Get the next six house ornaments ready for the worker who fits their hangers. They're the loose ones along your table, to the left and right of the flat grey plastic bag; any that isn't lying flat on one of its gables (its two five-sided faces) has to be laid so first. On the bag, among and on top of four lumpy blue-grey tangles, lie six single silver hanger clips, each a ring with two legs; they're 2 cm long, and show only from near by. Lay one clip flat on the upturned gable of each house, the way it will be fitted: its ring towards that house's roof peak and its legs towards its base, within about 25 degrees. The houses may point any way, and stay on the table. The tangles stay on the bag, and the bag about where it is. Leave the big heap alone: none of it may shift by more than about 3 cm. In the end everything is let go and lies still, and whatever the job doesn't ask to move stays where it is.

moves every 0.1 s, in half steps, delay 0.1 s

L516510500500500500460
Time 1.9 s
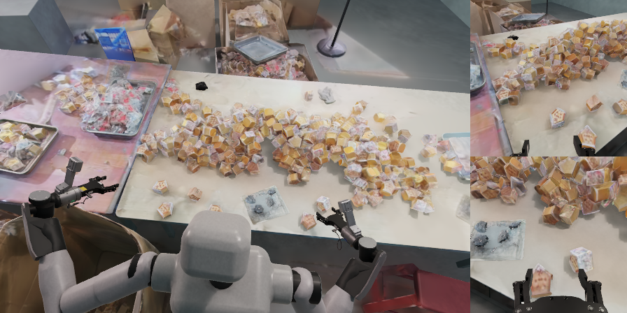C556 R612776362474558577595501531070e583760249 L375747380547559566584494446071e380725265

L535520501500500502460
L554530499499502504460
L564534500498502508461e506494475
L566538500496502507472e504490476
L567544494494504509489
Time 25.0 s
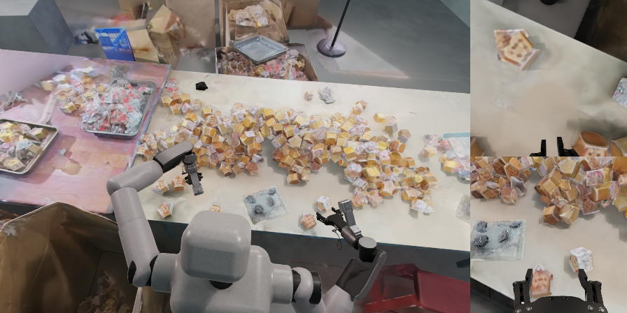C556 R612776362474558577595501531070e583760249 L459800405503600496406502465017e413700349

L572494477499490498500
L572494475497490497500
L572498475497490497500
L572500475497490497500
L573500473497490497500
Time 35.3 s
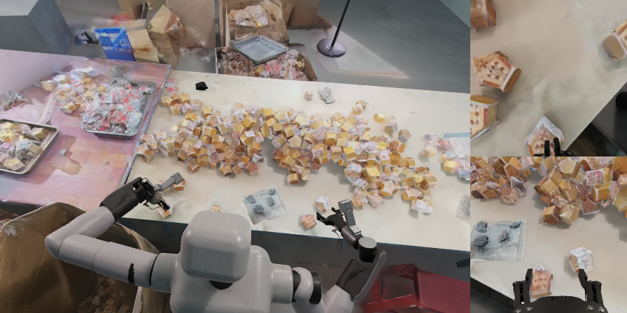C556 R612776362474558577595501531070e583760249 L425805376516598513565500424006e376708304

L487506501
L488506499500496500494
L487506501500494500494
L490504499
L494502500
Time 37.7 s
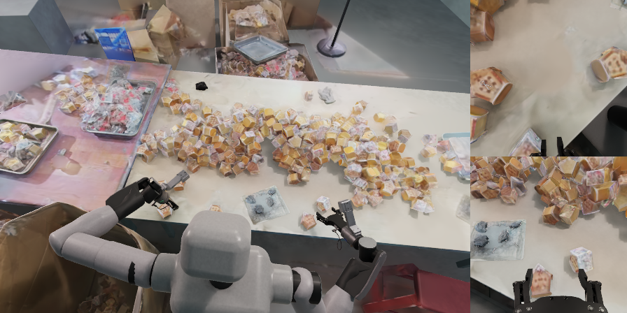C556 R612776362474558577595501531070e583760249 L440800375520597515571496430016e377711307

L577496491500500494500
L579498491500500494500
L577500491500502494500
L579500489500504494500
L577500489
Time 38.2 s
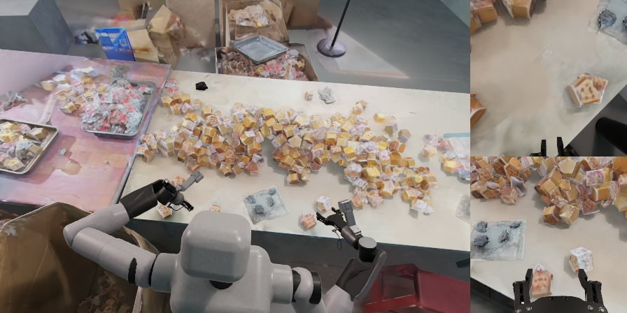C556 R612776362474558577595501531070e583760249 L458800374525596516571493430016e382718315

L579500489499506498500
L579502491499508498500
L576504492500508498500e537512549
L574504492500508500500e541506552
L574502494501512502500
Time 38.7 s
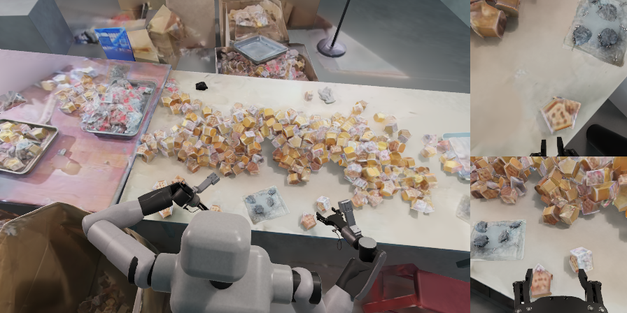C556 R612776362474558577595501531070e583760249 L475800372527595514568492427016e390723324

L576504494501512502500
L576506492499514504500
L574506492499516504500e560496556
L576506492501516504500e562486557
L571508495502518507500
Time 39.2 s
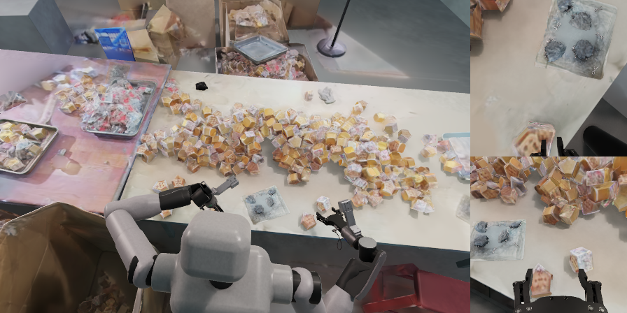C556 R612776362474558577595501531070e583760249 L496802370525596511558494419016e405726337

L574508494502520507500
L572510493500520508500
L572512491500522508500e583478548
L574512494500524508500e588468545
L570512499501524511500
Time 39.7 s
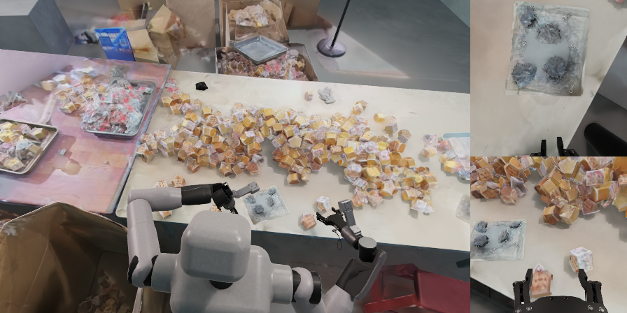C556 R612776362474558577595501531070e583760249 L512804368521597507544497410016e421724347

L569514495501524511500
L543510494500514506500
L536510495499514506500e555464518
L538514497499516506500e563454520
L540510504502516507500
